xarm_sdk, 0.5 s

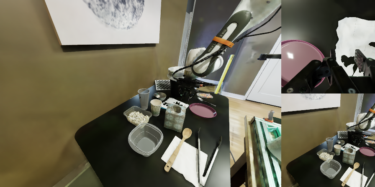R 460 -121 133, 1 -2 -100, 100 7 1, 35. Camera 283 536 499, 63 -63 -46, -72 -69 -3
arm.set_servo_cartesian([459.7, -120.8, 132.9, 179.4, 1.3, 93.9])
arm.set_gripper_position(355)

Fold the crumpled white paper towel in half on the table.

arm.set_servo_cartesian([466.2, -138.8, 82.2, 179.8, 0.3, 89.9])
arm.set_gripper_position(362)
